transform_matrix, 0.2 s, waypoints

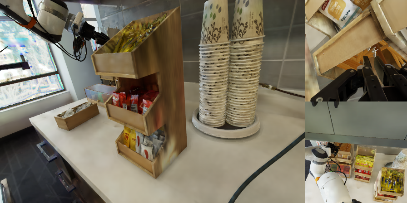R 713 229 333, 70 -44 -56, 67 69 29, 15. Camera 197 -513 324, 66 65 -37, 66 -74 -13
matrix: -0.260 0.665 0.700 0.713 0.577 0.688 -0.439 0.229 -0.774 0.290 -0.563 0.333; gripper: 0.015

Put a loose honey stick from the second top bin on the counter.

matrix: -0.272 0.648 0.711 0.721 0.581 0.700 -0.416 0.226 -0.767 0.300 -0.567 0.330
